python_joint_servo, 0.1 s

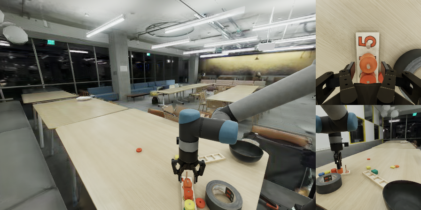R joints -185 -81 118 -125 -90 66, 484 90 65, -3 0 -100, -95 -32 3, 50. Camera 401 542 511, 42 -87 -26, -90 -43 -1
arm.servo_j([-3.231, -1.416, 2.052, -2.180, -1.575, 1.151])
arm.gripper.move(0.050)

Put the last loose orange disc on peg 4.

arm.servo_j([-3.295, -1.470, 1.977, -2.054, -1.576, 1.087])
